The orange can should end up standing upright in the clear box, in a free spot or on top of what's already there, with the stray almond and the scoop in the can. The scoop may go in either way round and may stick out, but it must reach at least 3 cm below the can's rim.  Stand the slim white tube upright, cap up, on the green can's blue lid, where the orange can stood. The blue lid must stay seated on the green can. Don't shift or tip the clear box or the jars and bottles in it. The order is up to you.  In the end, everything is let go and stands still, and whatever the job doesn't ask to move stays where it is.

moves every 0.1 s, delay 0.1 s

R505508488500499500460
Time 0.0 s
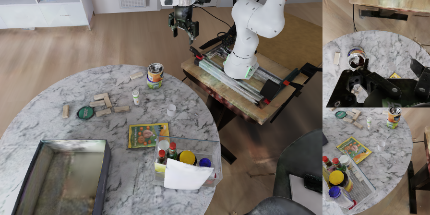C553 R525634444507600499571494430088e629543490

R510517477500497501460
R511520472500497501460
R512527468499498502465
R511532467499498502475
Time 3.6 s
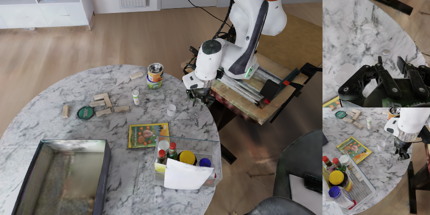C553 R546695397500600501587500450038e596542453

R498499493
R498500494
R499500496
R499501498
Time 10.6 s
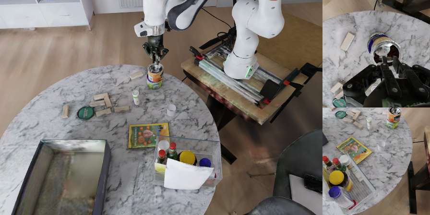C553 R494668448500600500588500453019e594540468

hold
hold
hold
hold
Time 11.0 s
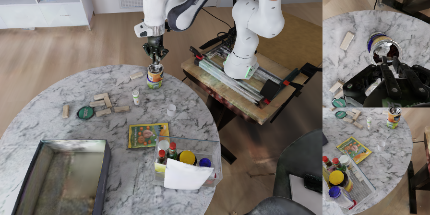C553 R494668448500600500588500453019e593541468

R498512497
R496524494
R497532495
R498536498
R500536500
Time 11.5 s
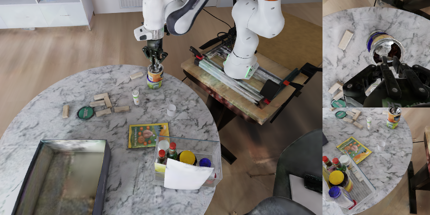C553 R493673446500600499588500452019e590542465

R501534501
R502523500
R503514500
R503505499500499500514
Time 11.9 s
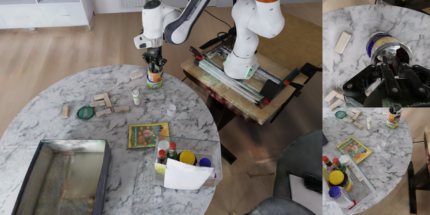C553 R492682447500600500588500452019e584544461

R503501498499499500507
R503499498499499501507
R503499498
R503500498
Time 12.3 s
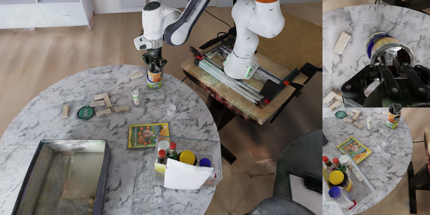C553 R492683447500600501588500453026e583544460

R504500499
R504500500
R503499500
R502498501
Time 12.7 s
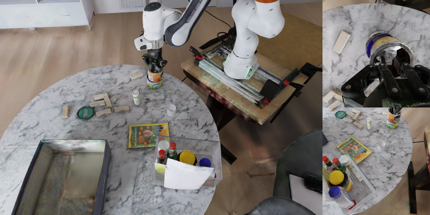C553 R493684446500600500588500453026e583544460

R501498501
R501498501
R500485501
R500473501
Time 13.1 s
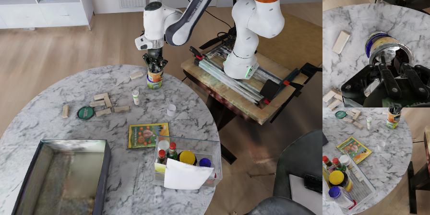C553 R493683446500600500588500453026e584544461

R497464504
R495459508
R491468512502501497500
R489479514503501497500
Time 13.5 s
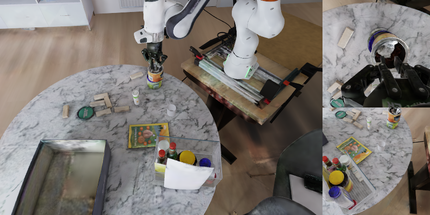C553 R491674446497600497589501454026e588542464

R488491514504501497500
R488498514504500497500
R489500513504500496500
R488501513504500496500
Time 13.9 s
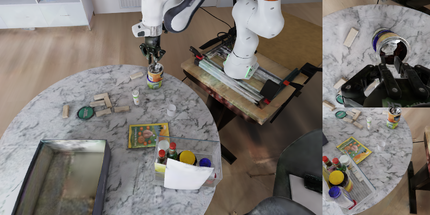C553 R489670448497600497588501453026e590541466

R487501512504500496500
R486502512504500496500
R489503510504499496500
R491503508503499496500
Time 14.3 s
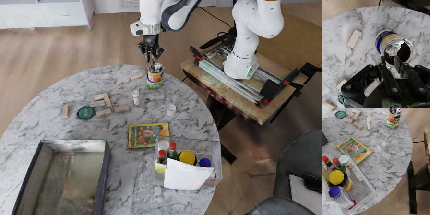C553 R487669450497600497588502453026e589542466

R493503506503500496500
R494503505503500496500
R495503504503500496500
R495503504503500496500
